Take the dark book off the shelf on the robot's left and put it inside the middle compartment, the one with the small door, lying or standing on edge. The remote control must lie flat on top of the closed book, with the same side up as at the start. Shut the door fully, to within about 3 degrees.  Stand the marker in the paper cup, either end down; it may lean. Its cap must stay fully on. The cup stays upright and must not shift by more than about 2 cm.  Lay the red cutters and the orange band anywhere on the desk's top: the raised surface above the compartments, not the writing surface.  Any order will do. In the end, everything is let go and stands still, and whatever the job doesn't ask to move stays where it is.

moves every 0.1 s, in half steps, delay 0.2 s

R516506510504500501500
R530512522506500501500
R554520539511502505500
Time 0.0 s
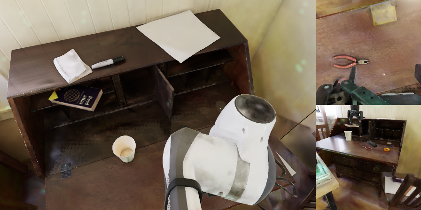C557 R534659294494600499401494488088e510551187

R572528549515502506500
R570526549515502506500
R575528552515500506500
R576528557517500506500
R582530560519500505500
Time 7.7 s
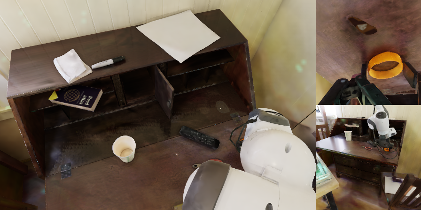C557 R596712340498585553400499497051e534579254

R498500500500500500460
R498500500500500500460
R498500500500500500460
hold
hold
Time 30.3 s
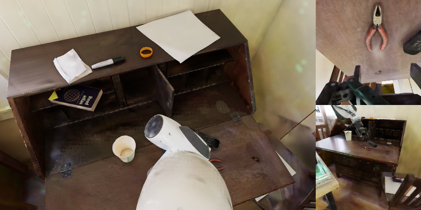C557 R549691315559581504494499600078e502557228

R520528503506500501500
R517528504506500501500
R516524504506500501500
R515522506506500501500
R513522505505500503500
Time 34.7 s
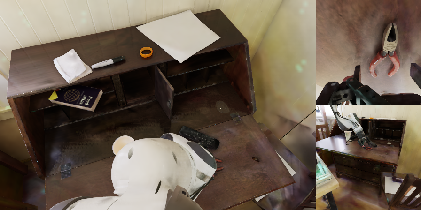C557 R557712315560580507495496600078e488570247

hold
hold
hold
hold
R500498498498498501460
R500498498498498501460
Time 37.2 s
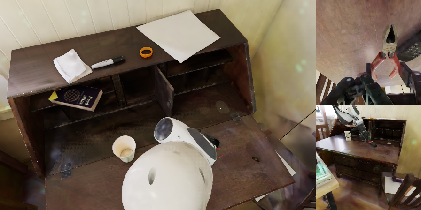C557 R552692325556582512483497599047e497561235

R451396611491456502490
R453400612489454501490
R455402612490452499490
R453402612492450500490
R449402611492448498490
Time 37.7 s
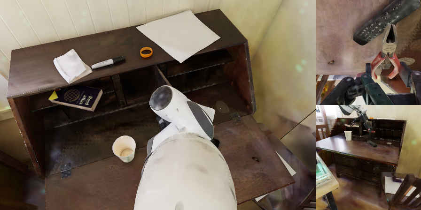C557 R542672345547585524455500589047e503557230

R444404607492448498490
R440408606495448497490
R432416606495448497490
R426424605495448497490
R428444597495452495490
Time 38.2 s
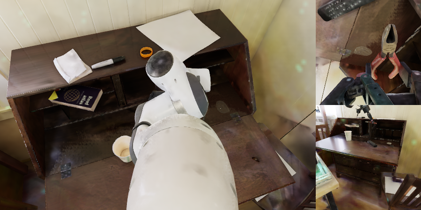C557 R532655363537586536430500571047e503558230

R432462590495458495490
R437478585496462493490
R459498564496476493490
R457502563495476495490
R450502566495474495490
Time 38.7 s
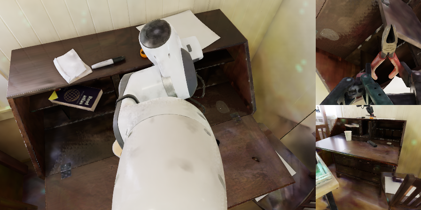C557 R519640378525586545412500548047e502559233

R441496572497468497490
R431494577497466497490
R428496579497466497490
R428502579497466497490
R428506581499466498490
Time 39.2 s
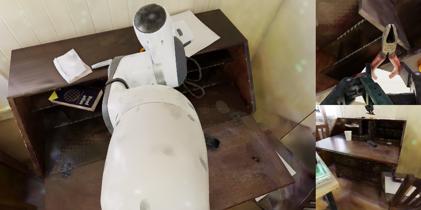C557 R507634388515585550404500527047e500562238

R425510582499464498490
R429514577499466498490
R427514576499464498490
R425514578500462498490
R432518572500466500490
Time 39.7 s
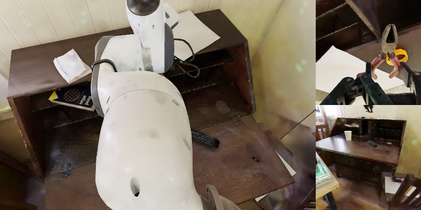C557 R494629399503584554400501504047e498567245

R430522573500464500490
R425524574500462502490
R436528566500468502490
R433536570501464502490
R428544571501460502490
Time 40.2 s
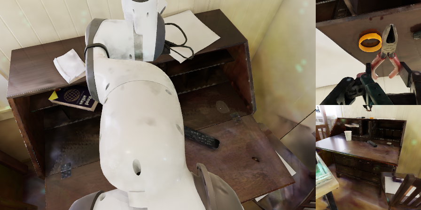C557 R480625408490583555402501480047e498573253

R443546560501470504490
R448558559501472504490
R448568557501472504490
R451580554499472504490
R456588551499476506490
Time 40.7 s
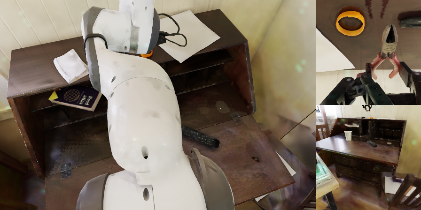C557 R470626415477581554409502459047e498582261

R473578541499486506490
R481580534497490505490
R487576528497494503490
R489568520497496503490
R490568516497496503490
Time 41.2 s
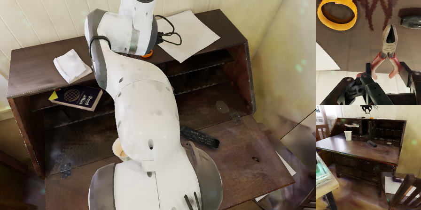C557 R464633420471580553414502450047e498591267

R492566515497498505490
R494566515497498505490
R496562516
R498562516
R498562514
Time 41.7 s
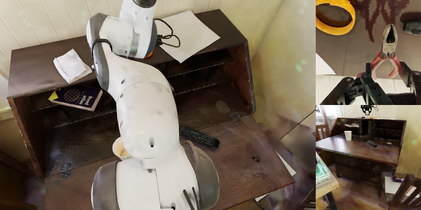C557 R463638421469580551416502447047e498594269

R497564514
R497560514
R498556514
R498550514
R499546512
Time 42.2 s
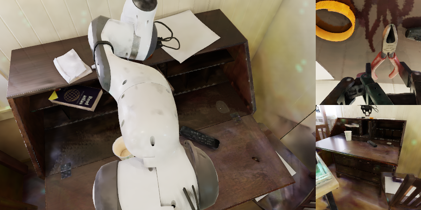C557 R463641421469581550416501446047e498595270

R499546512
R499546512
R499542512
R500530508
R499512506
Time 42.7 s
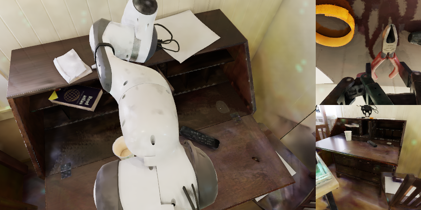C557 R463644422468580550416500446047e498597270

hold
hold
hold
hold
hold
